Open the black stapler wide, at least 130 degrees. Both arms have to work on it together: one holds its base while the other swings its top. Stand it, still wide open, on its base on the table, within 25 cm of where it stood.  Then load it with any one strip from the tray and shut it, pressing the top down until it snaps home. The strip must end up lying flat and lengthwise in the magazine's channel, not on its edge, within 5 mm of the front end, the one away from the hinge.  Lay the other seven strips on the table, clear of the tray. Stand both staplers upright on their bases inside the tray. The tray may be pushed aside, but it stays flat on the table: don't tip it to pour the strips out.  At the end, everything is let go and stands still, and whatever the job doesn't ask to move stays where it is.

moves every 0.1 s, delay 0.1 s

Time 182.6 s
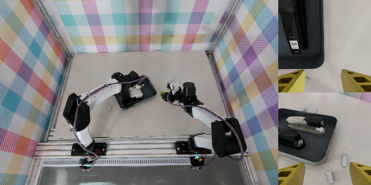C560 R537703375437546562571503570054 L480710353499600501544501410044

L505488507507501494500
L505488506507501494500
L505489505506501495500
L504493504504501497500
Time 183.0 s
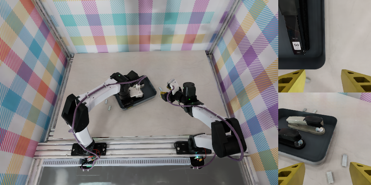C560 R537703375437546562571503570054 L481708354503600505544503410044

L502498503
L501501502
hold
hold
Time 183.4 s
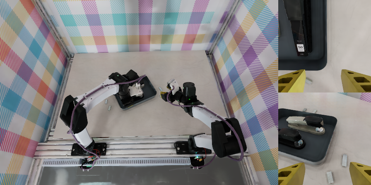C560 R537703375437546562571503570054 L481706355505600507544504410044

hold
hold
hold
hold
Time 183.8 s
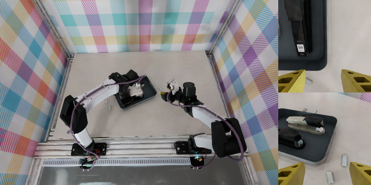C560 R537703375437546562571503570054 L481706355505600507544505410044

hold
hold
hold
hold
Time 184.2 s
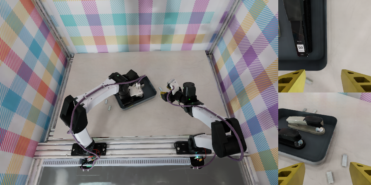C560 R537703375437546562571503570054 L481706355505600507544505410044

hold
hold
hold
hold
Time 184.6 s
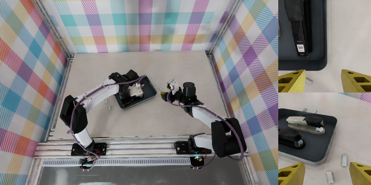C560 R537703375437546562571503570054 L481706355505600507544505410044

done
